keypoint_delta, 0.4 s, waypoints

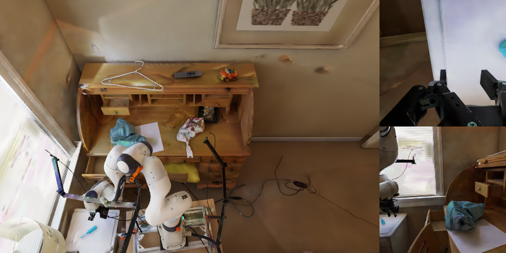R -625 1669 433, -25 97 0, -11 -3 -99, 45. Camera 1838, 0 83 56, 100 -1 0

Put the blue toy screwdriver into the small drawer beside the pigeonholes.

R467498429463496452530497473
